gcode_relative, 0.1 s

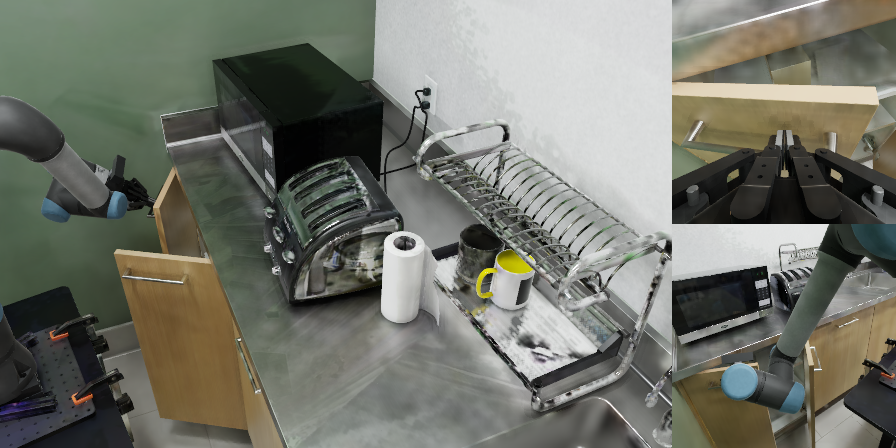R 510 479 -67, 74 -24 -63, -42 -90 -15, 1. Camera 122 -1112 1009, 44 67 -60, 83 -55 0

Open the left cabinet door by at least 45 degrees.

G91 G1 X-4.4 Y4.4 Z-0.1 A0.4 B-0.2 C-1.0 S0.0
